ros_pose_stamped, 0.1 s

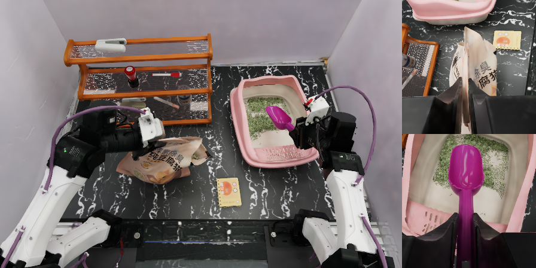R 288 -289 184, 82 30 -49, 34 -94 1, 21. L 193 121 287, 32 -84 -44, -94 -24 -23, 7. Camera -166 10 934, 51 1 -86, 0 -100 -1
right_pose: {position: {x: 0.2876, y: -0.2894, z: 0.1838}, orientation: {x: -0.850, y: -0.153, z: -0.497, w: 0.086}}
right_gripper: {position: 0.0205}
left_pose: {position: {x: 0.1933, y: 0.1210, z: 0.2869}, orientation: {x: 0.631, y: -0.570, z: 0.469, w: 0.240}}
left_gripper: {position: 0.0066}

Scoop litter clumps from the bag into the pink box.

right_pose: {position: {x: 0.2664, y: -0.2602, z: 0.1999}, orientation: {x: -0.827, y: -0.197, z: -0.511, w: 0.131}}
right_gripper: {position: 0.0000}
left_pose: {position: {x: 0.1935, y: 0.1182, z: 0.2868}, orientation: {x: 0.622, y: -0.576, z: 0.473, w: 0.240}}
left_gripper: {position: 0.0000}
